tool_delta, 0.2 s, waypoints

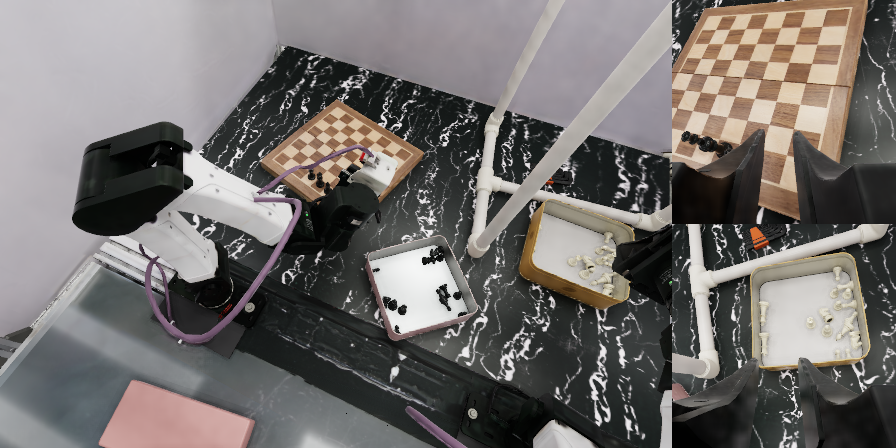R 445 475 223, 38 43 82, 86 16 -49, 30. L 47 604 436, 33 25 91, 86 32 -40, 21. Camera 712, 1 87 49, 100 -1 0

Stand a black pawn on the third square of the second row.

R500500500500500500499 L489524474480483516500
